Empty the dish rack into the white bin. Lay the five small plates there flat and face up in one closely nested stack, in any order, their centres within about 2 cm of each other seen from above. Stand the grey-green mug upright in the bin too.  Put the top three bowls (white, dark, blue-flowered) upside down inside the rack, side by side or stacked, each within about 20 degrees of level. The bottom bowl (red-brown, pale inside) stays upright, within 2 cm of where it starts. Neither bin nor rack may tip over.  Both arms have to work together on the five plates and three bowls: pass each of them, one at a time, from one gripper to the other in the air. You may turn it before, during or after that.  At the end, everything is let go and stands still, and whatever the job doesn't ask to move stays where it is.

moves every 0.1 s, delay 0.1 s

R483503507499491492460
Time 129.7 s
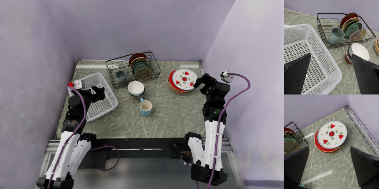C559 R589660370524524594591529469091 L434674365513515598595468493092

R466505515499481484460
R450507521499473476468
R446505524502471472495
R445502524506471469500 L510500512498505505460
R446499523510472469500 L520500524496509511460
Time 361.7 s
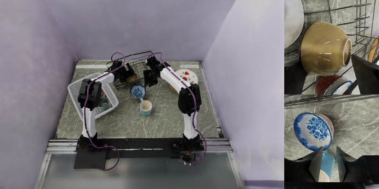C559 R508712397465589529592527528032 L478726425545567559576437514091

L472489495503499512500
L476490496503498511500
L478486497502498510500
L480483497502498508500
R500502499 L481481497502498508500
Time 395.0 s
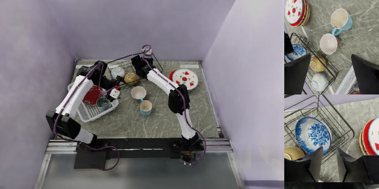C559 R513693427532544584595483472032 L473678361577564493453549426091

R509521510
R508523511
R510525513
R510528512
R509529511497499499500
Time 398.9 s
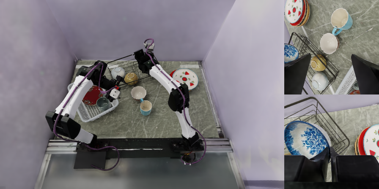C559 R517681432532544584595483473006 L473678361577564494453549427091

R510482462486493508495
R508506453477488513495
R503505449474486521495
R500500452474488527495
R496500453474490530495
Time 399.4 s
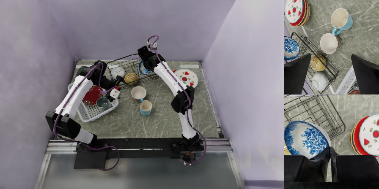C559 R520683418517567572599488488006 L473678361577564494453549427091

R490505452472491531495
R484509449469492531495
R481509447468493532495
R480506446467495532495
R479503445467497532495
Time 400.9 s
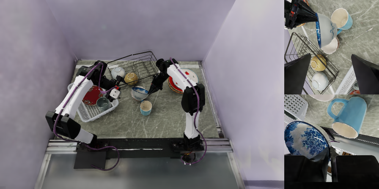C559 R508702369442578476578545456006 L473678361577564494453549427091

R474469476489504520495
R480468490495502517495
R486473493496502514495
R489476491495501512495
R490477489495500511495
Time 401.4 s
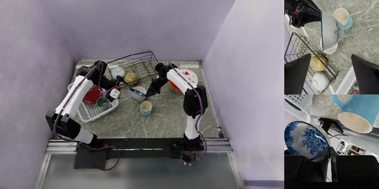C559 R504699366434571475572549451006 L473678361577564494453549427091

R491478490495500510495
R492482491496499509495
R494488493496499507495
R496494495497499505495
R498498497497499502495
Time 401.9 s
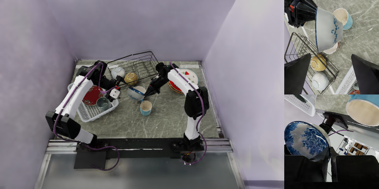C559 R502694363429565473568553449006 L473678361577564494453549427091

hold
hold
hold
hold
hold
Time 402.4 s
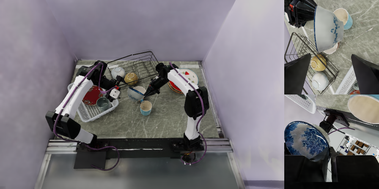C559 R501693363428564472567553448006 L473678361577564494453549427091

R500501502
R500501502
R499501502
R499502502
R500503502
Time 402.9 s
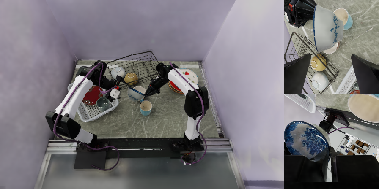C559 R501693363428564472567553448006 L473678361577564494453549427091

R500503502
R500503502
R500504502
R501503501
R501502501
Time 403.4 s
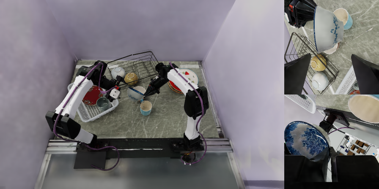C559 R501693363428564472567553448006 L473678361577564494453549427091

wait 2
L506502500503501498500
L511504499506501496500
L518512500506500496500
L524519502504500497500
L528525507502500498500
L529530513
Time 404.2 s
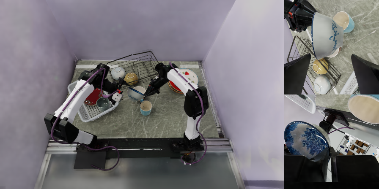C559 R501694363428564472568553449006 L479681359579562495453554430091

L528533514
L528534515500497500500
L525532515500497500500
L522529514500497500500
L516523512501497500500
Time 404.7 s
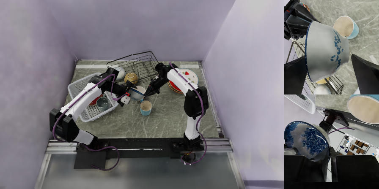C559 R501694363429564472568553449006 L488690361579561495453555430091

L511520509501497501500
L506516507500497501491
L503514505499498501491
L502514504499498501484
L501514502499499502490
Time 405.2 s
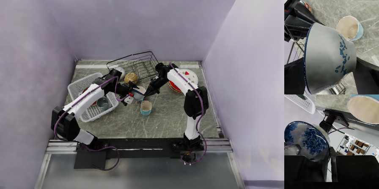C559 R501694363429564472568553449006 L491691363580561497455556430080

L502513503499499501493
L502511503
L502510503
L502508502
L501504501500500501460
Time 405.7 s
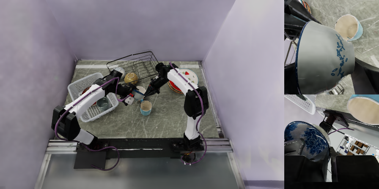C559 R501694363429565472568553449006 L491694364579561497455555430074

L500502499499500501460
R499499498 L501498501501500500460
R499499497 L501494502502500498460
R499499497 L501494502502500499460
R499499498 L501494502502500499460
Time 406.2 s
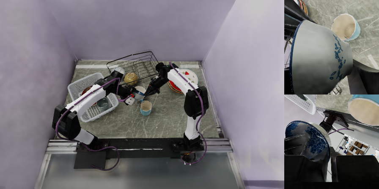C559 R502694364429565473568554450006 L491696363578562496454553428059

R499499498499501500514 L501494502
R499499498499501500512 L501494502
R499499498499501500511 L501494502
R501501498 L501495501
R502503499 L501495500
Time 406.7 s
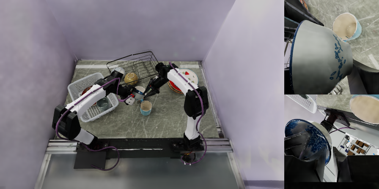C559 R501693363428563472567553448017 L491696364578563497455553429059

R502502500 L501495500
R506498505 L501495500
R511495510 L501495499
R521490518 L501496499
R529485525 L500498499
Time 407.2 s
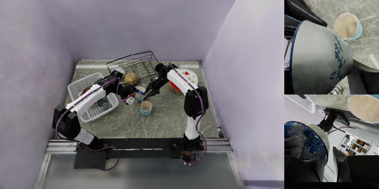C559 R502692363428563471567553448017 L491695364578562498455554429059

R536486531 L500498498
R539493530 L500499498
R533511517498497493483 L501500510492491500490
R528524507500497489483 L503500522485482500490
R523536498503497484491 L504500534479474500490
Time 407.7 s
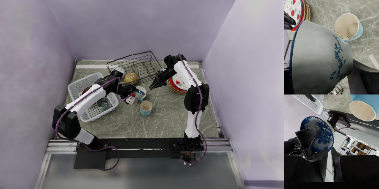C559 R513687374427565476566555448000 L492693365579561499458552425059

R521543498506499481500 L503505542475469500490
R522543502510500478500 L502509544472466500490
R522537507515501478500 L499507546472464499490
R521530513518503477500 L498504548472462497490
R521529515518504476500 L499502549473462496490
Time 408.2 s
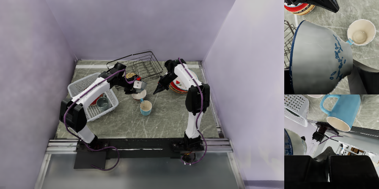C559 R520701372443580480576542451000 L495692378579561508489526404059

R523527519517506476500 L499502548473462494490
R524525522517507476500 L500502548473462493490
R526522524517509477500 L500502548474462491490
R527519525518509477500 L500501548474462490490
R528517525518510477500 L501501548475463489490
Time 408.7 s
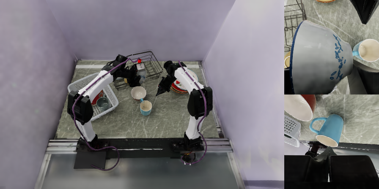C559 R527708375463593496582530451000 L497691392577560520529494405059

R528516527519511478500 L501500549476463487490
R523512523515509483500 L501501550476463486490
R517508519511506488500 L501501550477463485490
R511504515508504492500 L502500551477463483490
R508503512506502494500 L503500551478463482490
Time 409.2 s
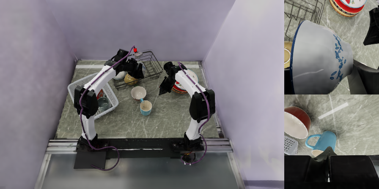C559 R532711379477597511582525449000 L500690405576557532559461429059

R508503509504502494500 L503500551479464480490
R507502508504501495500 L502500551480464479490
R506501506503501496500 L502502552481464478490
R504501505502501497500 L502502553482464477490
R502500503 L502503553483465476490
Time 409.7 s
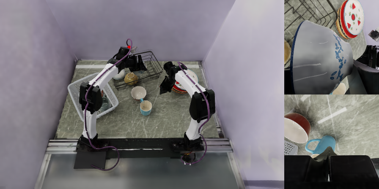C559 R534712381482597514583523448000 L504691417573552544567432470059

L502504553484465474490
L502515552485467474490
L502525551487468474490
L499521541493476481490
L495516530497483488490
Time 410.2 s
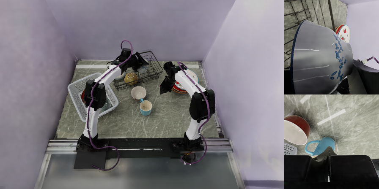C559 R534712381483598514583522448000 L508697430569545557551414507059

L492508521500488494490
L491501517503491496490
L491502515504493498490
L491505514503494499490
L491505512503495500490
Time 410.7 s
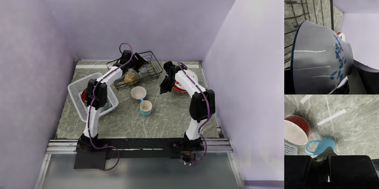C559 R534712382483597515583522448000 L508698433567543560545412513059

L493503510503496500490
L495504506
L499504502
R500501498 L502503500
L502501499
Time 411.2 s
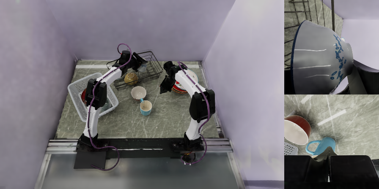C559 R534711382483597515583522448000 L506699436564541565545411512059

L502501499
L502501498
L502499498
L502499498
L502499498
L502499498
L502499498
L501499499
hold
L503503501497499498490
L506508502495498496490
L505514502495498496490
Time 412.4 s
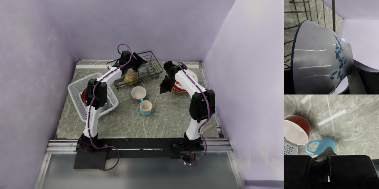C559 R534711382483597515583522448000 L506700436564542564544411514059

L504517503496498497490
L503510502
L503508502
L502508501
L502511500
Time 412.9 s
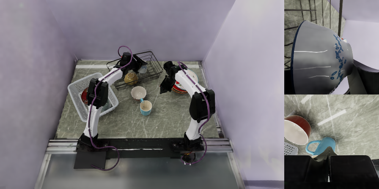C559 R534711382483597515583522448000 L506704437564543564542411518059

L502515500
L502515500
L502513500
L502511499
L502510500
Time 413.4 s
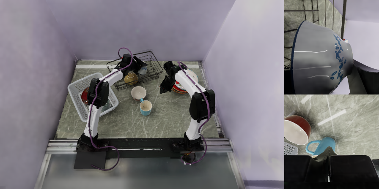C559 R534711382483597515583522448000 L506709437564543564542411518059

L502508500
L502507500
L501507499
L501506499
L501506499
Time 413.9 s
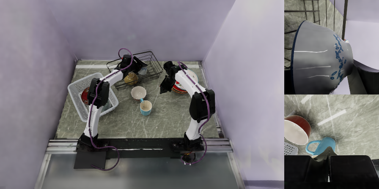C559 R534711382483597515583522448000 L506710437564543564542411517059

L501504499
L502502499
L501501500
hold
hold
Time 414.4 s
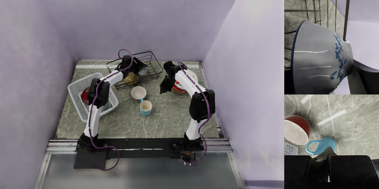C559 R534712382483597515583522448000 L507711437564542564541411518059

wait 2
L501501499
L500502499
L500501499500500500514
L500500499500500500508
L501497501500500502517
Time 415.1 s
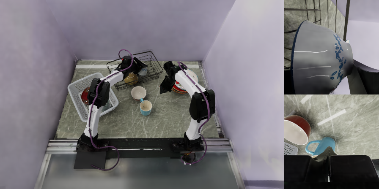C559 R534712382483597515583522448000 L507710437564542564541410517069

L502498500499500504508
L502497499498499507517
L502496500497499510511
L499498499496499513513
L495503497496499515506
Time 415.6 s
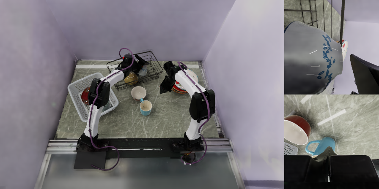C559 R534712382483597515583522448000 L509706437563542565543411516087

L487511495495499516500
L482517493493499517500
L479515492494499516500
L479509493495499514500
L480506494496499512500
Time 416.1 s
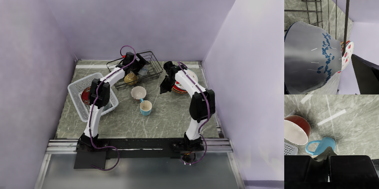C559 R534712382483597515583522448000 L507709436556552564554418520091

L483501495497500509500
L483496495498500508500
L483493495499500508500
L481491496500500508500
L482489496500499507500
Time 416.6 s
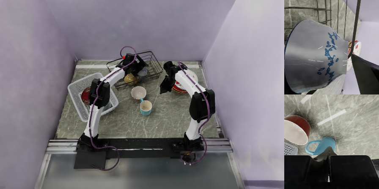C559 R534712382483597515583522448000 L505713435553558562559422522091

L483487497500499506500
L484486498500499505500
L484485498501499504500
L485484498501499504500
L485484498501499504500
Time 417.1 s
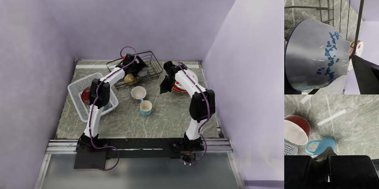C559 R534712382483597515583522448000 L504713434553559561560423522091

L486485498501499504500
L490487499
L494493499
hold
L502504499
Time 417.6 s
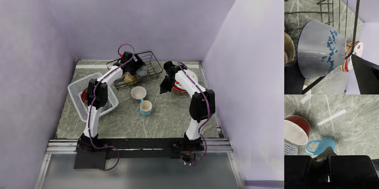C559 R534712382483597515583522448000 L500708434550560563563425522091

L502504500
L503503501
L503502501
L503502501
L502502501
L502502501
L502502501
L502502501
L502503501
L502504501
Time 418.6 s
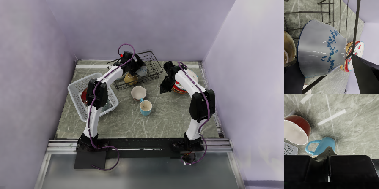C559 R534712382483597515583522448000 L500708434549560563563425522091

L502504500
L501504500
L501505501
L500505501
L500505501
L500504500
L501503500
hold
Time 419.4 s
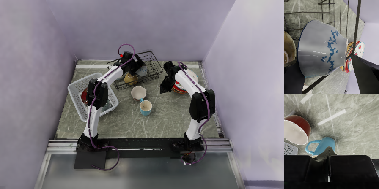C559 R534712382483597515583522448000 L500709434549560563563425522091

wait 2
L495500499499500502500
L490501497499500504500
L485502495498500506500
L481502493498500509500
L478502492498500510500
L475500492498499511500
L474497492498499510500
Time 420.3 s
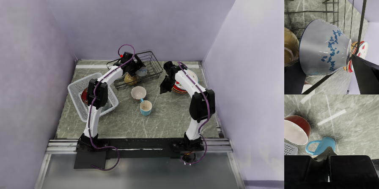C559 R534712382483597515583522448000 L498712433546564561567429523091

L474495491499499509500
L472494490499499509500
L469495489498499510500
L468495488498499509500
L469495487498499508500
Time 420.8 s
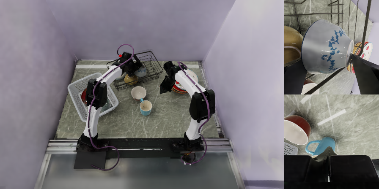C559 R534712382483597515583522448000 L495711433544565561570432523092

L470495487498499507500
L474495488498499506500
L476495488498499505500
L477494488498499505500
L476494487499499505500
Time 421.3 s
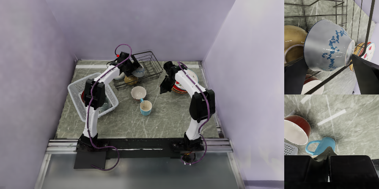C559 R534712382483597515583522448000 L491711432543567561571433524092

L478494488499500505500
L481493489499500504500
L484493491499500504500
L486493490499500504500
L486493490499500504500
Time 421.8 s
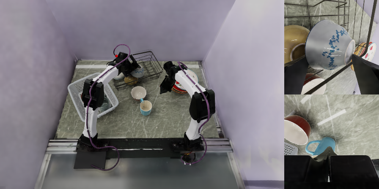C559 R534712382483597515583522448000 L489711431542567561571434524092

L486493491499500504500
L487494492499500503500
L493493495
L499494497
L503499498
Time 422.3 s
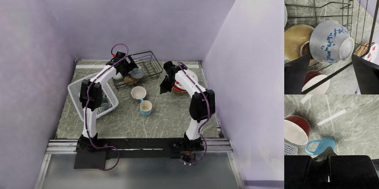C559 R534712382483597515583522448000 L484709429539568562573436524092

L503505498
L503507498
L503506499
L503504500
L503503500
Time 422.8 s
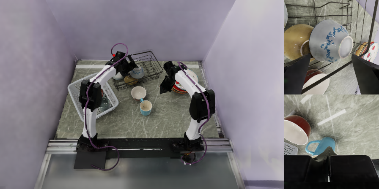C559 R534712382483597515583522448000 L484709429539569561573436525092

L502503500
L501503501
L501503501
L501503501
L501503501
L501503501
L501503501
L501503501
L501503501
L501503501
L501503501
L501502501
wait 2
L501497501
L500497501
L498488500
L496478498
L496472499504500511500
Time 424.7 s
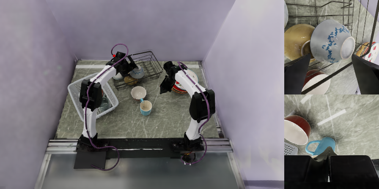C559 R534712382483597515583522448000 L484710429539569561573437525092

L498468499507500521500
L500471501510500530500
L503483499509500537500
L502500500507499541500
L499511502506497544500
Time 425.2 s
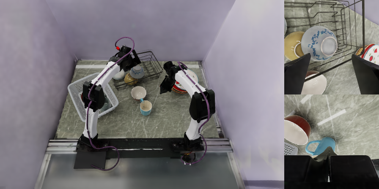C559 R534712382483597515583522448000 L490696431523567570587453516092

L498516504506496545500
L499513505508496545500
L493508502506496535500
L485503499503496525500
L478498497500496516500
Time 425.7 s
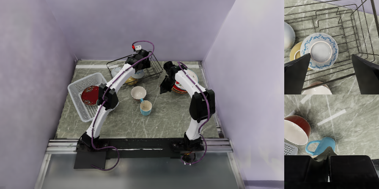C559 R534712382483597515583522448000 L498704432497565576599489513092

L478491500501496510500
L481492501501497507500
L483496501500497506500
L486497500500498505500
L489497500500498503500
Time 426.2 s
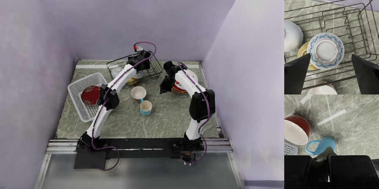C559 R534712382483597515583522448000 L493703433491564576599496515092

L495496500
L499497499
L501497498
L502496499
L502496499
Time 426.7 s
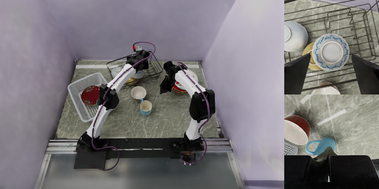C559 R534712382483597515583522448000 L492703433488564576599499516092

L502496499
L502496499
L502496499
L502496499
L502496499
L502497499
L502497499
L502497499
L502497499
L501498500
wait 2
L502502500
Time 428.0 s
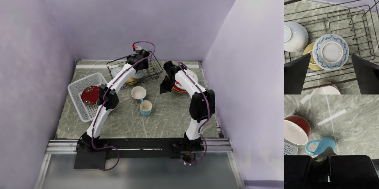C559 R534712382483597515583522448000 L492701433489563577599498516092

L502501500
L501507501
L501513503
L501518504
L503516506
L504510508502501498500
L504505509503501498500
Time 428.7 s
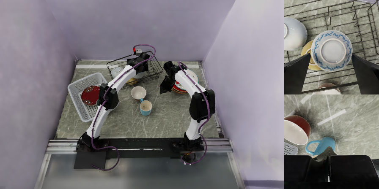C559 R534712382483597515583522448000 L491710432488566574599501516092

L502499508504501497500
L499502506503500498500
L492502503
L488496503503500499500
L483493501503500499500
